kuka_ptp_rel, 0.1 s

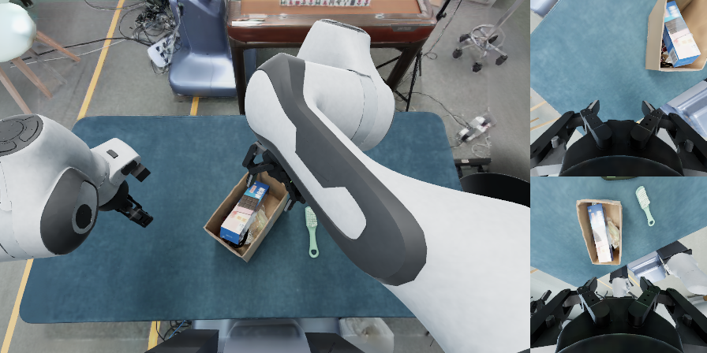R joints 19 1 -1 -110 23 91 1, 428 -13 340, -42 27 -87, -54 -84 0, 84. L joints 9 -22 -3 -145 -1 123 -2, 409 297 270, 0 0 -100, -59 -81 0, 85. Camera 251 -8 869, 38 1 -92, 3 -100 0

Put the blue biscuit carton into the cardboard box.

END
